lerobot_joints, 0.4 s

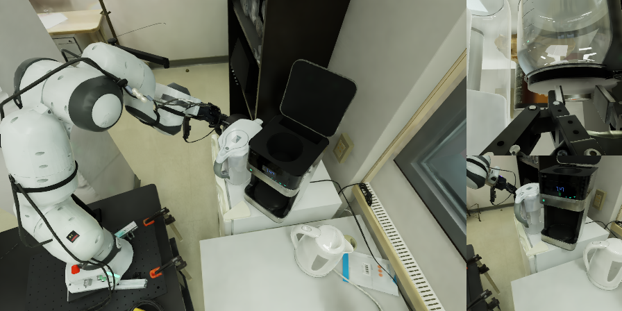R joints 37 22 7 -119 -93 137 132, 566 372 180, 81 -14 -58, 19 98 2, 38. Camera 325 -369 943, 21 57 -80, 94 -35 0
{"j1.pos": 36.7, "j2.pos": 22.4, "j3.pos": 6.6, "j4.pos": -118.8, "j5.pos": -92.8, "j6.pos": 136.6, "j7.pos": 132.3, "grip.pos": 43}

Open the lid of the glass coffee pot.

{"j1.pos": 36.5, "j2.pos": 22.1, "j3.pos": 6.6, "j4.pos": -118.9, "j5.pos": -92.9, "j6.pos": 137.3, "j7.pos": 132.2, "grip.pos": 43}
